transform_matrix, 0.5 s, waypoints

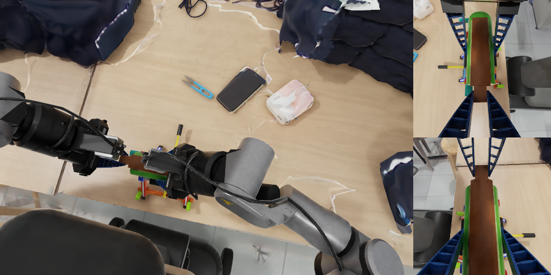R 244 4 184, -4 64 -76, 100 6 0, 56. L 240 103 217, 0 -59 -81, -100 -6 5, 20. Camera 189 -120 911, 21 6 -98, 26 -97 0
right matrix: -0.042 0.998 -0.038 0.244 0.763 0.057 0.644 0.004 0.645 -0.001 -0.764 0.184; gripper: 0.056
left matrix: 0.076 -0.997 -0.004 0.240 -0.806 -0.059 -0.589 0.103 0.587 0.048 -0.808 0.217; gripper: 0.020

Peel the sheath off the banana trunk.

right matrix: -0.042 0.998 -0.038 0.244 0.765 0.057 0.642 0.003 0.643 -0.002 -0.766 0.183; gripper: 0.016
left matrix: 0.069 -0.997 -0.014 0.241 -0.853 -0.052 -0.519 0.103 0.517 0.048 -0.855 0.233; gripper: 0.000
